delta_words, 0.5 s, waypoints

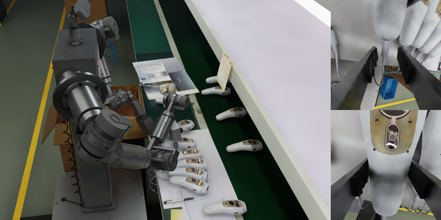R 49 1280 1551, 13 99 4, 31 0 -95, 51. L -43 1266 1526, 44 85 -28, 34 -45 -82, 30. Camera 1337, 0 56 83, 100 0 0

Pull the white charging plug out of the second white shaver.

R right 0 tipaway 0 close 41 L right 7 down 11 near 1 tipaway 0 close 30
